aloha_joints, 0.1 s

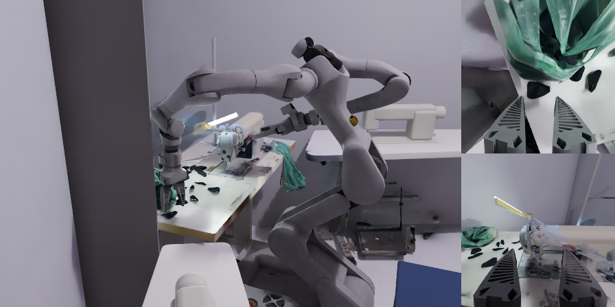R joints -142 3 9 -160 6 1 7, 282 -259 210, 93 1 -37, 2 -100 1, 119. L joints -53 54 129 -93 -124 58 24, 458 295 44, 1 0 -100, -37 -93 -1, 80. Camera -327 1667 840, 34 -87 -34, -93 -37 0
[-0.919, 0.945, 2.251, -1.628, -2.163, 1.010, 0.419, 0.67, -2.480, 0.058, 0.152, -2.785, 0.110, 0.011, 0.126, 0.99]

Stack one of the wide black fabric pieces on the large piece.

[-0.916, 0.938, 2.253, -1.596, -2.194, 1.012, 0.428, 0.67, -2.480, 0.058, 0.152, -2.785, 0.110, 0.011, 0.126, 0.99]
